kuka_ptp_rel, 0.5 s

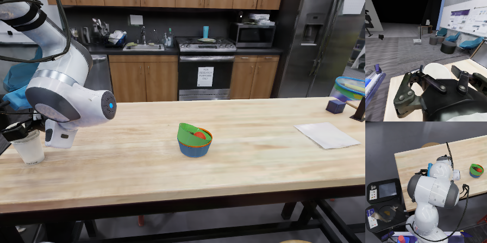R joints -37 0 15 -145 69 98 30, 428 76 127, 14 94 -32, 99 -14 4, 88. Camera -65 -459 459, 87 8 -49, 11 -99 2

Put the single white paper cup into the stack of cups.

PTP_REL {A1 -3.62, A2 -1.70, A3 -2.58, A4 2.66, A5 -5.44, A6 -5.84, A7 2.41}
